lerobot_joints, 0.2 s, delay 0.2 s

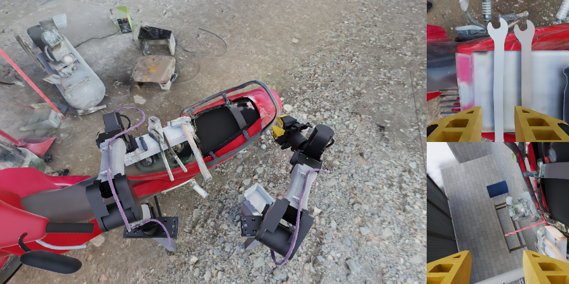R joints -32 60 37 3 -60 88, 316 -258 863, 86 48 -16, -26 15 -95, 38. L joints 20 76 55 -42 -6 -6, 289 349 736, 39 25 -89, 46 -89 -5, 22. Camera -190 -12 1544, 53 -1 -85, -1 -100 0
{"right_j1.pos": -32.0, "right_j2.pos": 59.6, "right_j3.pos": 37.3, "right_j4.pos": 3.4, "right_j5.pos": -60.0, "right_j6.pos": 88.4, "right_grip.pos": 41, "left_j1.pos": 19.5, "left_j2.pos": 75.7, "left_j3.pos": 55.1, "left_j4.pos": -42.4, "left_j5.pos": -6.0, "left_j6.pos": -6.0, "left_grip.pos": 23}

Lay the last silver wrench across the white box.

{"right_j1.pos": -32.0, "right_j2.pos": 59.6, "right_j3.pos": 37.3, "right_j4.pos": 3.4, "right_j5.pos": -60.0, "right_j6.pos": 88.4, "right_grip.pos": 41, "left_j1.pos": 9.3, "left_j2.pos": 74.8, "left_j3.pos": 78.6, "left_j4.pos": -66.8, "left_j5.pos": -10.8, "left_j6.pos": -15.3, "left_grip.pos": 59}
